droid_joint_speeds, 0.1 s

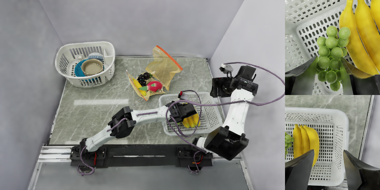R joints -30 74 77 -62 -21 -30, 270 -411 242, 60 7 -80, 11 -99 -1, 54. L joints -74 139 123 -47 -32 -47, 216 -211 77, 61 -23 -76, -34 -94 2, 42. Camera -174 12 962, 51 -2 -86, -1 -100 1

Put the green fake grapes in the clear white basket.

[0.00, 0.00, 0.00, 0.00, 0.00, 0.00, 0.37, -0.01, -0.01, -0.03, 0.01, -0.01, 0.01, 1.00]
